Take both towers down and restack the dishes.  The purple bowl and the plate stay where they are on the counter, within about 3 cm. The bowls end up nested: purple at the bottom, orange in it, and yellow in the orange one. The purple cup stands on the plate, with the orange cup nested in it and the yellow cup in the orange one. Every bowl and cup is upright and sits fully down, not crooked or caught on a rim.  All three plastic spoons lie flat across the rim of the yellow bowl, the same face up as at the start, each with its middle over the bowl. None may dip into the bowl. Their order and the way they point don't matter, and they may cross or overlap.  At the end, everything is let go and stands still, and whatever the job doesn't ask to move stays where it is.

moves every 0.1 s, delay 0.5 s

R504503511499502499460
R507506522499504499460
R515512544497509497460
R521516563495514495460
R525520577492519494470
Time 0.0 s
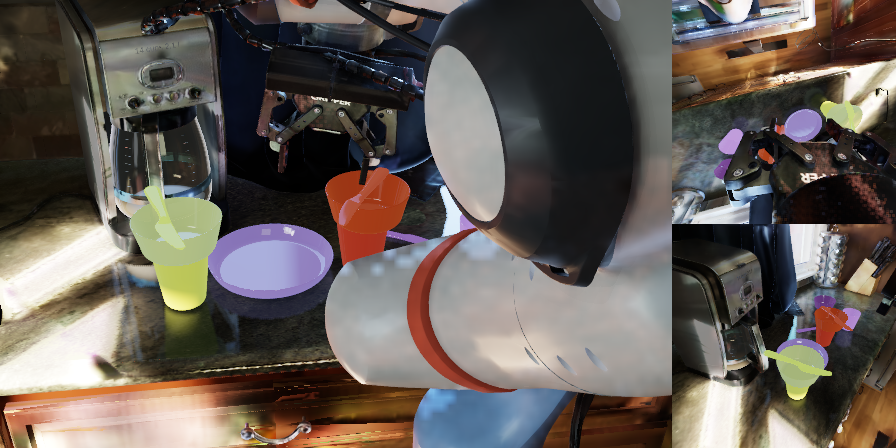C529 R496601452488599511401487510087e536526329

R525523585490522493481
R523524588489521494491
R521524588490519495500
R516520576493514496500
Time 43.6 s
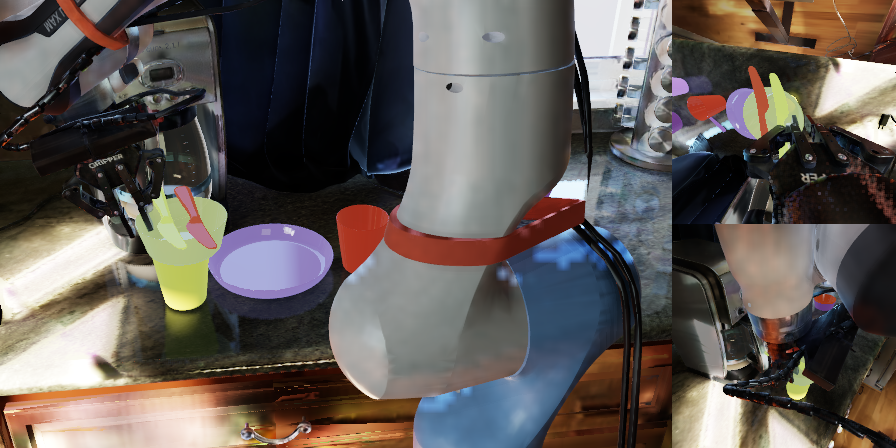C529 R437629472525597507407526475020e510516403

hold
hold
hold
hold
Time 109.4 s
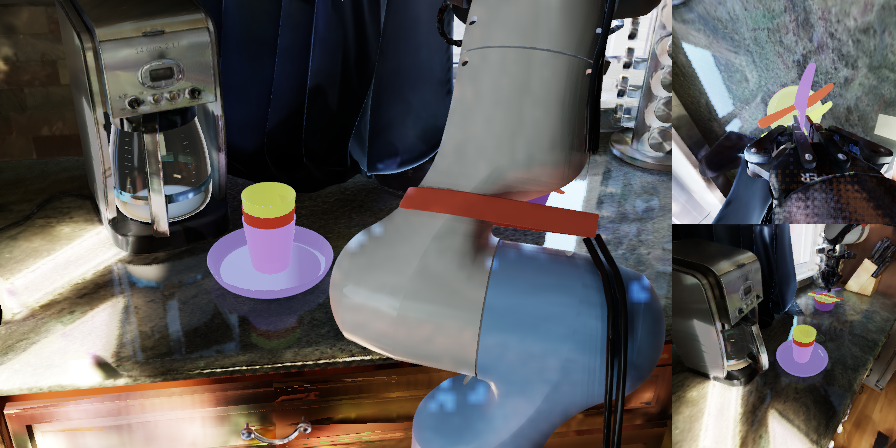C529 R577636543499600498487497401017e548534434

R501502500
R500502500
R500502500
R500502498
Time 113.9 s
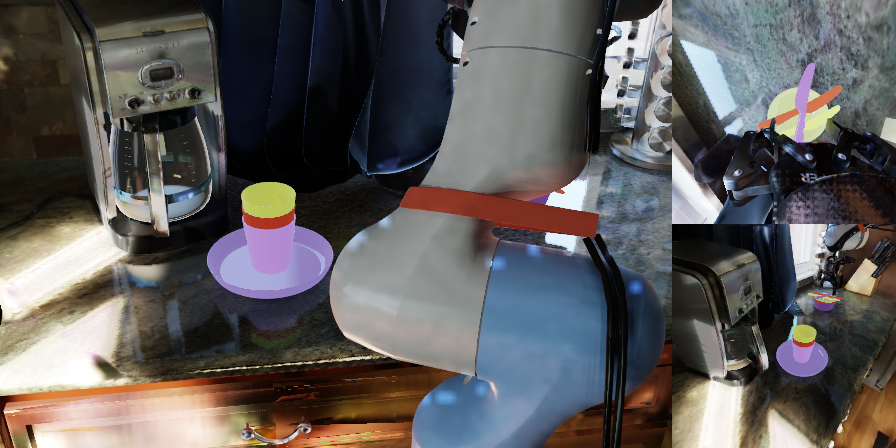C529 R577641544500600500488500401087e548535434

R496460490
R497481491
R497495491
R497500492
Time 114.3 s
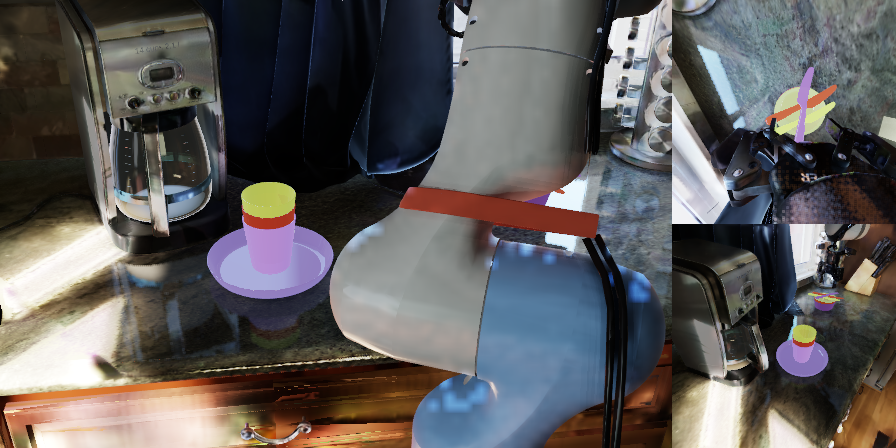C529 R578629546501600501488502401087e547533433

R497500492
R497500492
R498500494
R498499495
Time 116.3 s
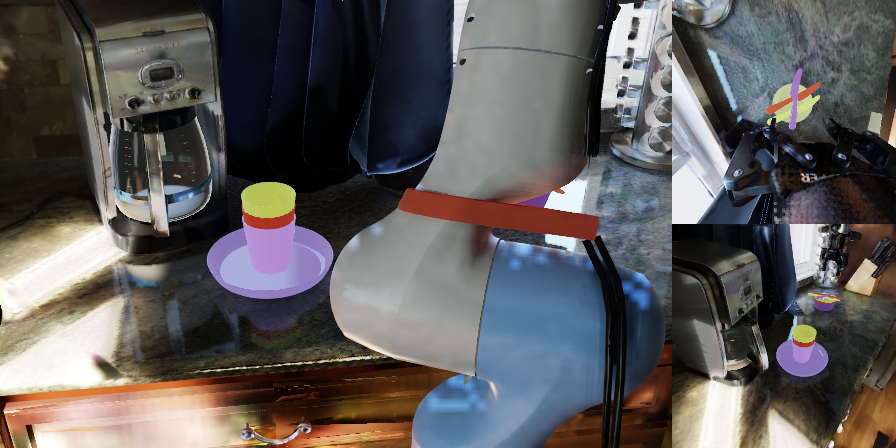C529 R577616544500600500488500401087e546530429

hold
hold
hold
hold
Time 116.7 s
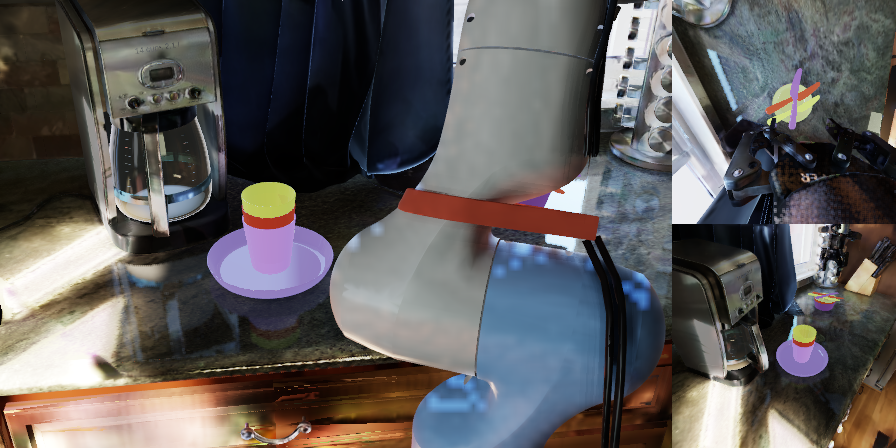C529 R577616544500600500488500401087e546530429

hold
hold
hold
hold
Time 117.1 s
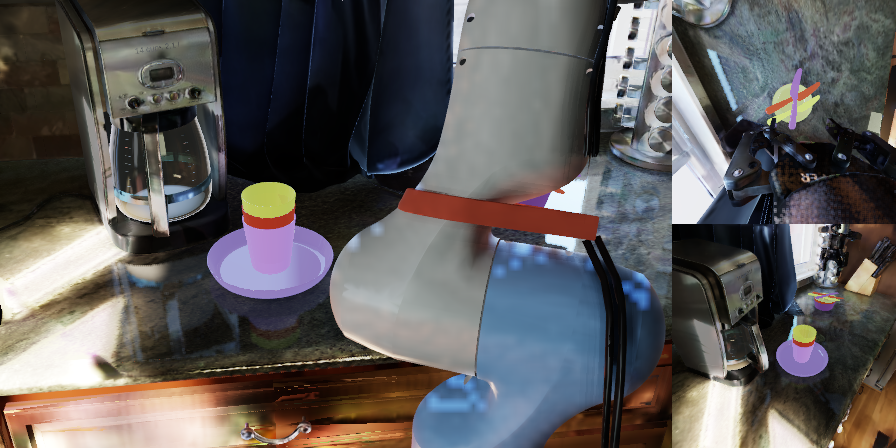C529 R577616544500600500488500401087e546530429

done
